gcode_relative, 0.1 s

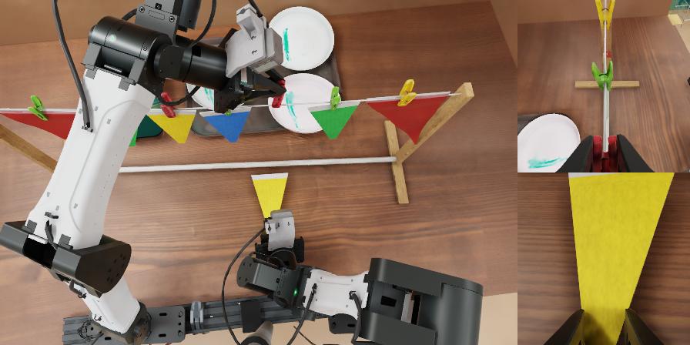R 194 -46 23, 78 10 -61, 10 -99 -4, 24. L 348 -47 372, 1 -86 -51, -100 0 -1, 14. Camera 50 -6 853, 32 -2 -95, -5 -100 0

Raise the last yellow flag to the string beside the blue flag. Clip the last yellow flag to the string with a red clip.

T1 G91 G1 X-0.2 Y-0.3 Z0.5 A0.0 B0.0 C0.0 S54.0
T2 G91 G1 X0.0 Y0.0 Z0.0 A0.0 B0.0 C0.0 S0.0
